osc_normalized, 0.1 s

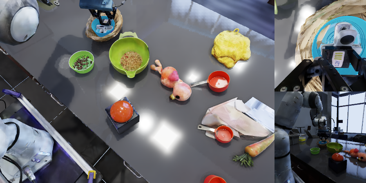R 622 158 86, 0 0 -100, -50 87 0, 46. Camera 172 -426 723, 34 29 -89, 63 -77 -1

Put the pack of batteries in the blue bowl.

[0.001, 0.000, -0.011, 0.000, 0.000, 0.000, 0.74]
